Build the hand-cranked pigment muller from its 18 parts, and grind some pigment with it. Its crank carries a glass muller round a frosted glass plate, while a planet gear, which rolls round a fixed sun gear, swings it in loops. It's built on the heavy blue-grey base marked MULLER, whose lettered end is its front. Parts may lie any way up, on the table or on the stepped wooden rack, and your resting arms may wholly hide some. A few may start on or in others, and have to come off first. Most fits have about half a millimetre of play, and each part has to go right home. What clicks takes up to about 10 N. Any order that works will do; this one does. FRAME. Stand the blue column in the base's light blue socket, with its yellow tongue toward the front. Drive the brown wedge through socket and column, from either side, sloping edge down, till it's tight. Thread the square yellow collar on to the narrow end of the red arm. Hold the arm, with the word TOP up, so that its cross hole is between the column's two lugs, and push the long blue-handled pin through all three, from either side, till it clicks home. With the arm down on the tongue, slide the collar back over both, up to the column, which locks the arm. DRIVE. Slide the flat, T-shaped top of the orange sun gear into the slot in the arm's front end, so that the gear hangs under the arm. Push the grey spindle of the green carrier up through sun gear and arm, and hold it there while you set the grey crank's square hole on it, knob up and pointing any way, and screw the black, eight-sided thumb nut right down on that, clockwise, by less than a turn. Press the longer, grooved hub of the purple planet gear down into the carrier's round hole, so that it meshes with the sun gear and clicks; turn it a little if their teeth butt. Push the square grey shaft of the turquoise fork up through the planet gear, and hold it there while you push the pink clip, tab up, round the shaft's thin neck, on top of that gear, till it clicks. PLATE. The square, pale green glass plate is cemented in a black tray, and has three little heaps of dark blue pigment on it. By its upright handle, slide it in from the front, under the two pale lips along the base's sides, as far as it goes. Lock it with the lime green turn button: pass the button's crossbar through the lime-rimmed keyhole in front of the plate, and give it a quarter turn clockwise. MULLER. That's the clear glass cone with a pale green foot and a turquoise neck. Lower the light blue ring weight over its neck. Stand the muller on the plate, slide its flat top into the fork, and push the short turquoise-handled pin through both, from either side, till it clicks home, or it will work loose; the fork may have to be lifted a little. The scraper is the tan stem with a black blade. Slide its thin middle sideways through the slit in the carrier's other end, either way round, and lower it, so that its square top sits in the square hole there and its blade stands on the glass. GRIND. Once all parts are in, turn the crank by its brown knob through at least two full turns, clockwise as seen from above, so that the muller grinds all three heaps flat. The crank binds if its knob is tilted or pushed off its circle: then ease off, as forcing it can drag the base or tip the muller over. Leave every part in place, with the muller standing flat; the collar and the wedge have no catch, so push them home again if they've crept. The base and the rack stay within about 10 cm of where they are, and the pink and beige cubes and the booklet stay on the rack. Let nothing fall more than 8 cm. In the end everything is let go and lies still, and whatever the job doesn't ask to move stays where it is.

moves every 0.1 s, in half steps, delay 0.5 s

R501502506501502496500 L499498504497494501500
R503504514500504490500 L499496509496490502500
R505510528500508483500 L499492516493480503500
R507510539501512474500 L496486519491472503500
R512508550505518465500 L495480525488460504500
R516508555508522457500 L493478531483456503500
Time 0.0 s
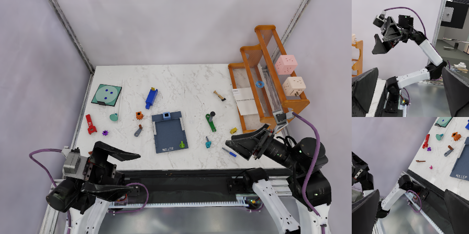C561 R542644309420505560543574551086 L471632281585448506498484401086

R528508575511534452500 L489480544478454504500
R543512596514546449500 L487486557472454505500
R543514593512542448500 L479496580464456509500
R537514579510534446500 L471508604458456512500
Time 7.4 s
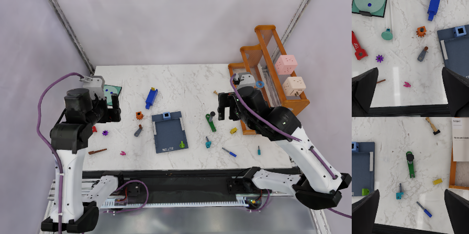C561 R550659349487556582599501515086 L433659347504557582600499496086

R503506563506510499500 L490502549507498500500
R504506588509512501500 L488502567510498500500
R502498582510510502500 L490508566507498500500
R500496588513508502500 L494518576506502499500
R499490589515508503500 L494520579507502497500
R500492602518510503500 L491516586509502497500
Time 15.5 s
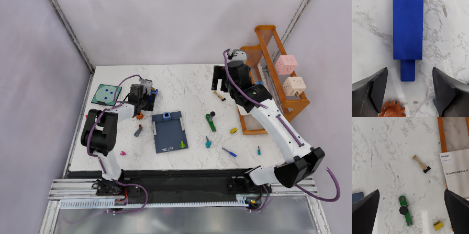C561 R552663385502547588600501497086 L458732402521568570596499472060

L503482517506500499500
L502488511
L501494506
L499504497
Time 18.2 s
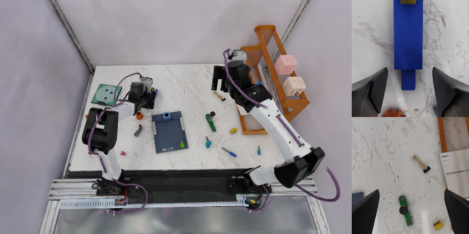C561 R552663385502547588600501497086 L459733404522568570596499472060

L508482537511500498500
L510482538511500498500
L508480535511500498500
L507480529511500498500
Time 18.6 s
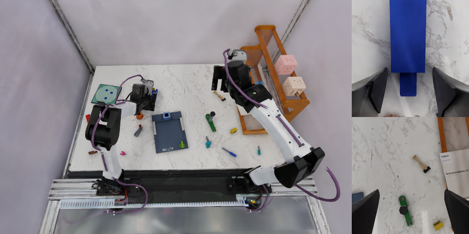C561 R552663385502547588600501497086 L459737405521570568596499472060

L506480523509500497500
L506480523508500498500
L506480523508500498500
L506480523508500498500
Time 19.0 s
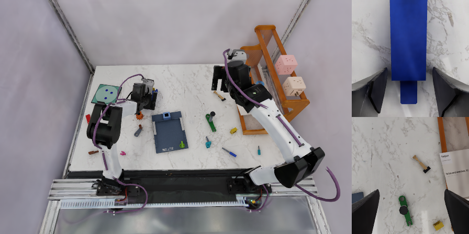C561 R552663385502547588600501497086 L460738407521569569596499471060

L505482521508500498500
L504482515508500498500
L503488509
L501492506
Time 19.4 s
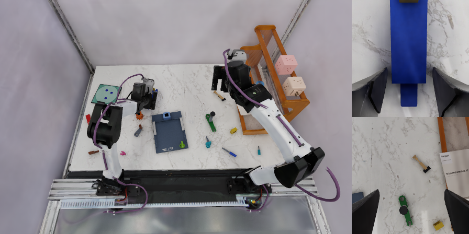C561 R552663385502547588600500497086 L460738408521569569596499471060

L501494503
hold
hold
hold
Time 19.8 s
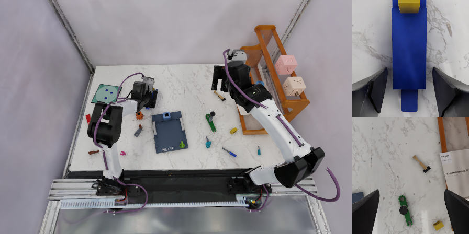C561 R552663385502547588600500497086 L460736410522567571596499471060

L500498500500500500460
L500498500500500500460
L500498500500500500460
L500498500500500500463
L500498500500500500463
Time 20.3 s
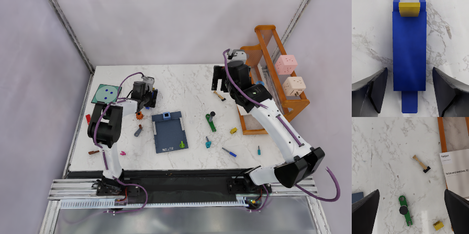C561 R552663385502547588600500497086 L460736410522566571596499471060

L500498500500500500463
hold
hold
hold
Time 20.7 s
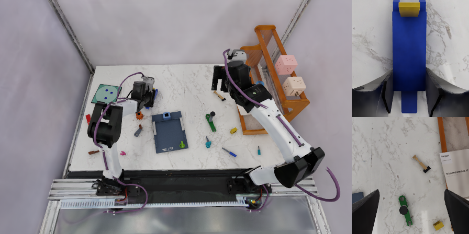C561 R552663385502547588600500497086 L460736410522566571596499471038

hold
L500482500
L500466500
L503452495509504501490
L508442491516508501490
L517436485531514504490
L520442478540520506490
L528452473548526509490
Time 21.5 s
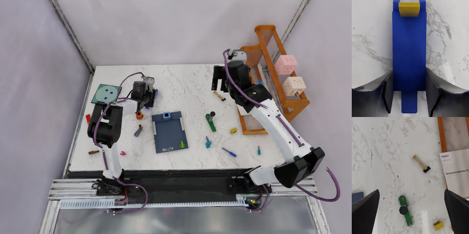C561 R552663385502547588600500497086 L460736410522567571596499471038

L538452477553530508490
L543444484559532507490
L545432488564534506490
L547422489567536505490
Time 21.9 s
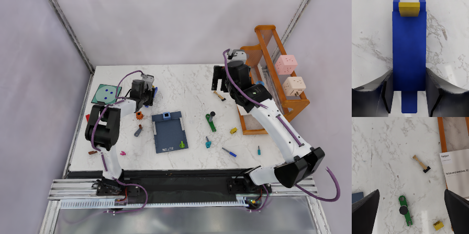C561 R552663385502547588600500497086 L460729409523562575595503468038

L549418485568536504490
L549416483570536505490
L549416478570538505490
L550416477570538505490
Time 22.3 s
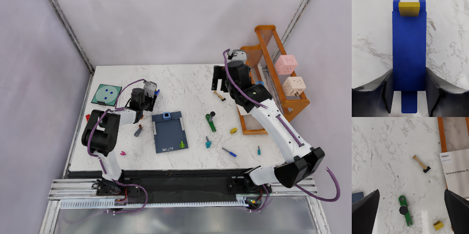C561 R552663385502547588600500497086 L463729404530549582590515459038

L550420474568538504490
L547434471561534503490
L544450468553532505490
L537464467543526505490
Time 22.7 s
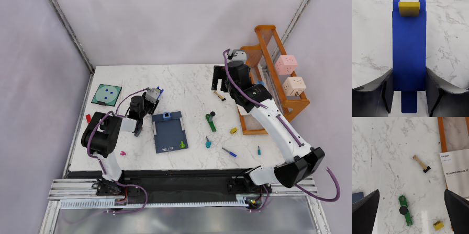C561 R552663385502547588600500497086 L467723402540530587582530452038

L533468470535522505490
R489506502495502504470 L525476474525518503490
R481512504492502509470 L519488476516514501490
R460522509485504514478 L515498479509510501490
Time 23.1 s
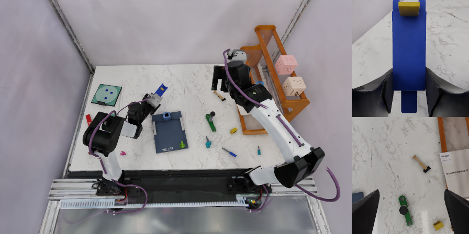C561 R552663385502547588600500497086 L472715400552508585575545451038

R444520510484506523500 L512506479504508501490
R423514512481506531500 L509510480502506501490
R413516510479508537500 L509512480502506501490
R429510507483508532500 L510512482
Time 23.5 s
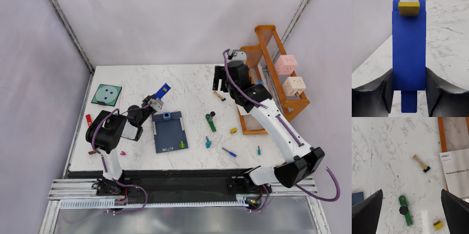C561 R552665385503549587600501496058 L475710399557497582570553452038

R427516503480508532500 L508506488
R426518502477510533500 L505498496
R431510505481508531500 L500494500
R423518505479508534500
